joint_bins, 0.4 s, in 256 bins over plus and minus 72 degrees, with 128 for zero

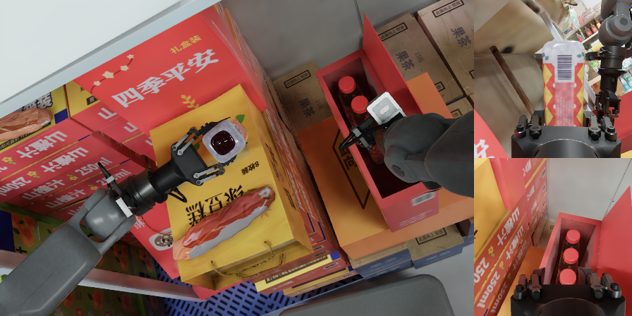R joints 85 45 -143 122 124 -4 16, 513 -227 -55, 59 20 -78, 38 -92 5, 55. L joints 140 32 -89 -104 -52 -34 11, 493 0 118, 26 -97 2, -81 -22 -55, 56. Camera 76 -224 890, 42 26 -87, -20 -91 -36

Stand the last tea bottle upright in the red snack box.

161 130 124 119 107 90 78 158 137 129 118 129 191 127 96 45
